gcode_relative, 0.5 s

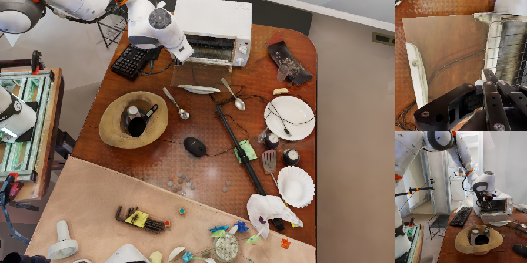R 672 250 149, 21 33 -92, 20 91 37, 0. Camera 660 -554 1078, 4 43 -90, 100 -8 0

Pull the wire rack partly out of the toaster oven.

G91 G1 X24.9 Y32.7 Z-26.7 A3.8 B1.2 C0.9 S0.0
